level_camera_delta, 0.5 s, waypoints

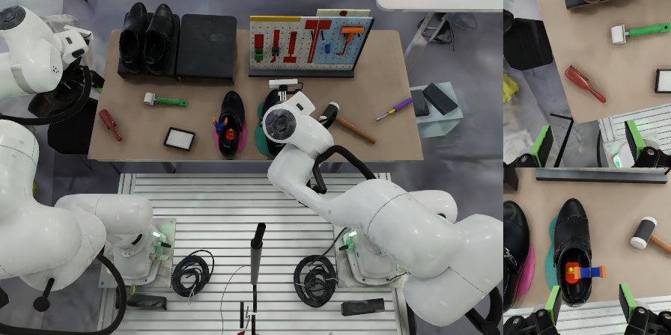R 106 983 568, 12 85 51, 99 -12 -3, 66. L -495 914 643, 3 98 17, 99 0 -17, 81. Camera 1175, 0 92 39, 100 0 0

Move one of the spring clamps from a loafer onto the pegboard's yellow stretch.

R507545526502499501499 L500500500
